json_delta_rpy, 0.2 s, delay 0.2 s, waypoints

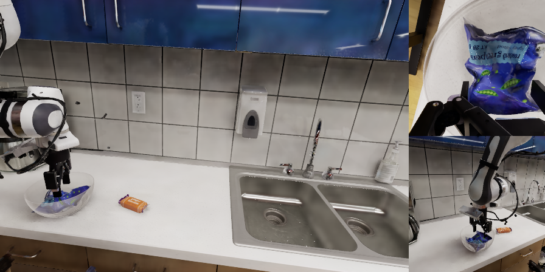R 479 159 83, 0 0 -100, 93 36 0, 76. Camera -72 -358 499, 95 7 -31, 9 -99 6

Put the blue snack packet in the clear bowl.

{"arm": {"position": {"x": -4.7, "y": -2.0, "z": 83.7}, "rotation": {"roll": -0.4, "pitch": 0.1, "yaw": 0.1}, "grip": 1.00}}
